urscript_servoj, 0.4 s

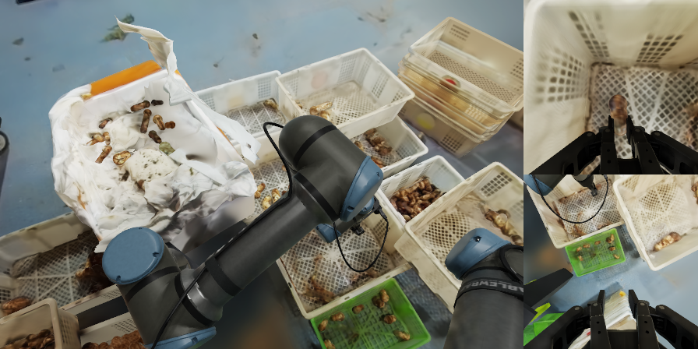R joints -97 -79 -128 -65 90 -49, 341 -411 572, 0 0 -100, 66 -75 0, 40. L joints -107 -160 -96 -2 94 7, 578 -74 119, 22 -2 -97, -41 -91 -7, 20. Camera 0 -84 1250, 42 31 -85, 59 -80 0
servoj([-1.6977, -1.3775, -2.2334, -1.1312, 1.5625, -0.8546]) # right
rq_move(140) # right
servoj([-1.8701, -2.8009, -1.6812, -0.0305, 1.6322, 0.1225]) # left
rq_move(197) # left

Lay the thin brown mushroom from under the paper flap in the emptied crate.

rq_move(139) # right
servoj([-2.0168, -2.9601, -1.6541, 0.1221, 1.6594, -0.0227]) # left
rq_move(198) # left
